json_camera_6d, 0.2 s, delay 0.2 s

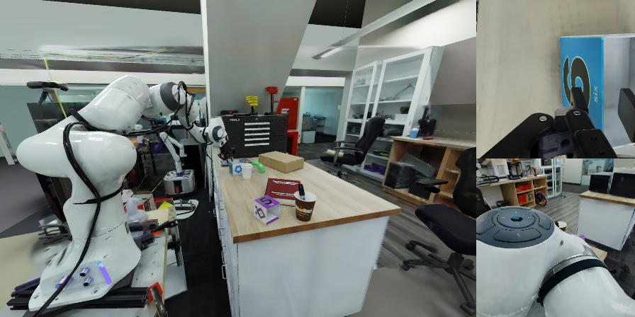R -63 19 1178, 25 81 53, 90 -40 20, 30. Camera 455, -2 -96 -28
{"arm": {"position": [-0.063, 0.019, 1.178], "rotation": [-0.369, -0.423, 0.828, 0.896, -0.398, 0.197], "gripper": 0.030}}

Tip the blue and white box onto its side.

{"arm": {"position": [-0.056, 0.035, 1.190], "rotation": [-0.370, -0.315, 0.874, 0.873, -0.441, 0.210], "gripper": 0.030}}
